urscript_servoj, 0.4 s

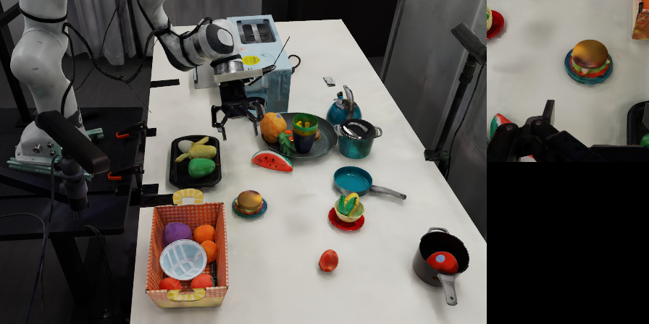R joints -1 16 4 -131 -70 128 -40, 527 -117 140, 12 -72 -69, -99 -15 -2, 88. Camera 458 -1207 962, 5 77 -64, 100 -7 0
servoj([-0.0114, 0.2837, 0.0614, -2.2853, -1.2170, 2.2397, -0.6989])
rq_move(0)

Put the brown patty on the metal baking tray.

servoj([-0.0092, 0.3824, 0.0075, -2.2612, -1.4018, 2.2129, -0.5863])
